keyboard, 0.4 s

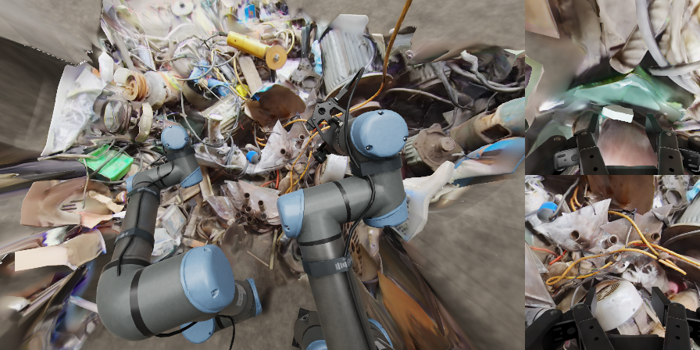R 185 618 234, 1 95 32, 70 -23 67, 61. L -375 897 336, -37 89 27, -93 -33 -17, 52. Camera 1009, -1 98 22, 100 1 0

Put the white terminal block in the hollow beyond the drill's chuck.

L> a4 f13 w6 x1
